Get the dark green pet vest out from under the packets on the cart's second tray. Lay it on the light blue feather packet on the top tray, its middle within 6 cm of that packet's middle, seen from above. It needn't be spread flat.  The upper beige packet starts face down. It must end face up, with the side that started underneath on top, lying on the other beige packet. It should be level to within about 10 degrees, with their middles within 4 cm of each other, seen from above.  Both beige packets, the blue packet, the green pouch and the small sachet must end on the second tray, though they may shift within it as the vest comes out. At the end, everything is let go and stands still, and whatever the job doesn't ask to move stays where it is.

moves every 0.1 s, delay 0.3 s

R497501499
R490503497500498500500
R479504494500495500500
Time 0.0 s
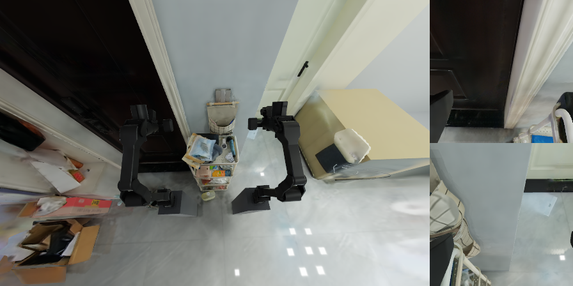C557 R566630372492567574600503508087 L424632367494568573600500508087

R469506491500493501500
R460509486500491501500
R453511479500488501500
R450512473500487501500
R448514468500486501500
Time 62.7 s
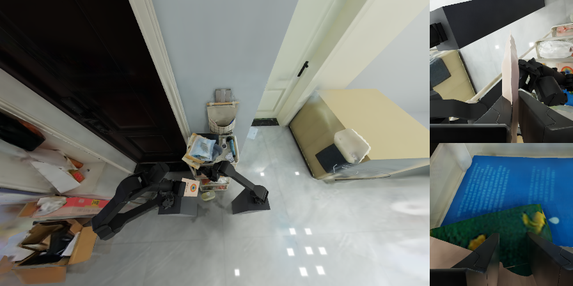C557 R475767356462565566592522532019 L461663287561578512422558525002

R503491496
R504491494
R504491493499500500500
R505491493498500499500
R504496496
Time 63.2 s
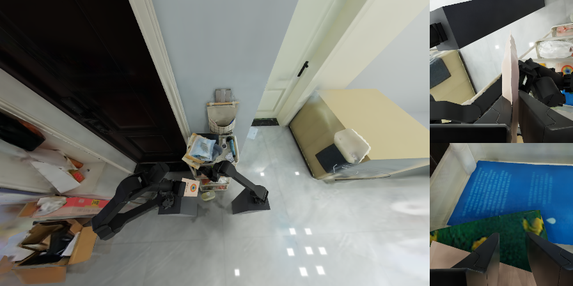C557 R476763355462565566592521532019 L461663287561578512422558525002

R501499498
hold
hold
hold
hold
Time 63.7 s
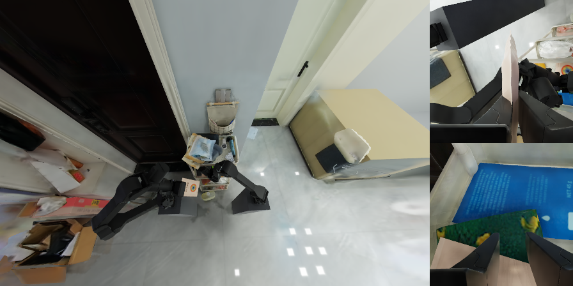C557 R477760353463566565593521532019 L461663287561578512422558525002

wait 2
R503503494496499500500
R504505489493499499500
R504504491495499499500
R503503492495500499500
R503504489493499499500
R503504491495499499500
R502506495496499499500
R501507499497499499500
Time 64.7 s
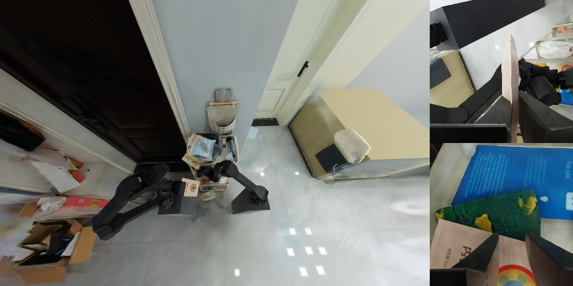C557 R479761349463572558593522531019 L461663287561578512422558525002

R499509499496499499500
R501510499495499498500
R500506499497500499500
R500503499
R503501497498500499500
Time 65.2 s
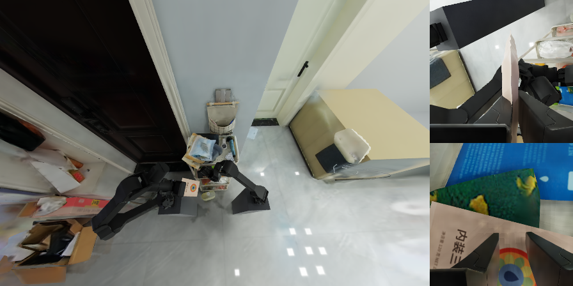C557 R479765347464577552592523530019 L461663287561578512422558525002

R505501494495500499500
R507501493494501499500
R507501493493501498500
R508501494494501498500
R507501493494501498500
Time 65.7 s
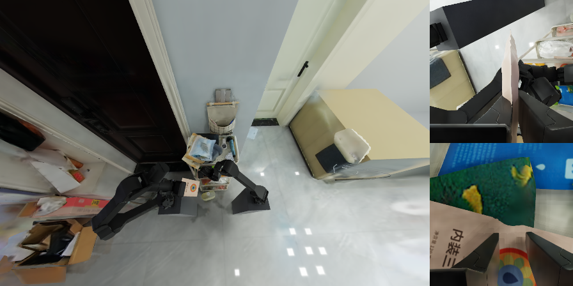C557 R481766345465581547593523529019 L461663287561578512422558525002

R504498498499502500500
R499494501503502501500
R498492503506501501500
R498492504506501501500
R498495504505501501500
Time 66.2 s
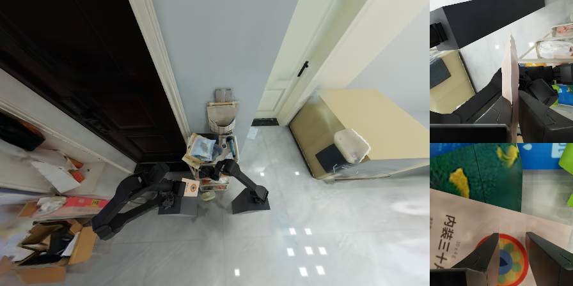C557 R483766343468585542594523525019 L461663287561578512422558525002

R497496505503502501500
R498498504502501501500
R498499504503501501500
R498499504503501501500
R498499504
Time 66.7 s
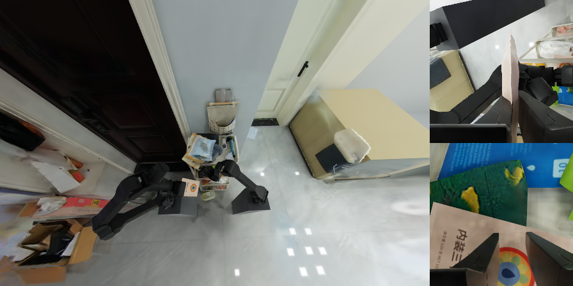C557 R482763345467581549594523525019 L461663287561578512422558525002

R497499503502501500500
R497498504503501501500
R498499503503501500500
R497499503502501501500
R498499504502502501500
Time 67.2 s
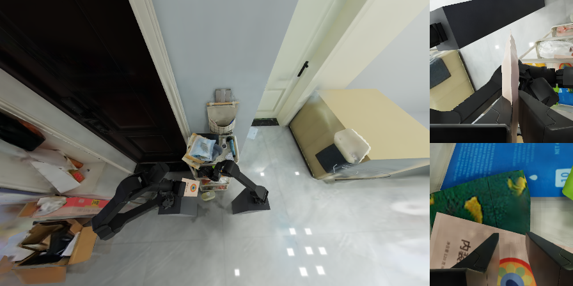C557 R481762346467578553594523525019 L461663287561578512422558525002

R498499504503501501500
R498499503
hold
hold
hold
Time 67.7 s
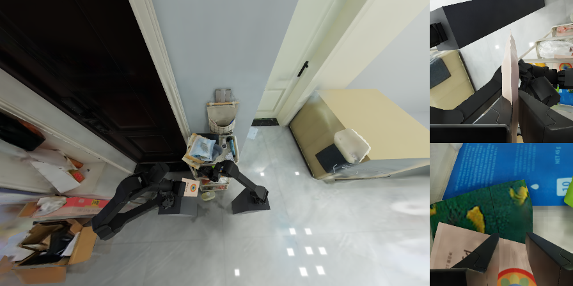C557 R480762348467576556594523524019 L461663287561578512422558525002

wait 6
R496502503501498502511
R491504506503496504511
R490504507504495504500
R492503505503497503500
R498505502
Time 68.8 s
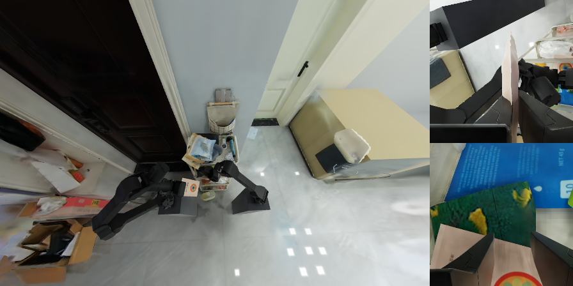C557 R479762349465574557594525526029 L461663287561578512422558525002

R499506501
R500507501
R499507501
R500506501
R500504501
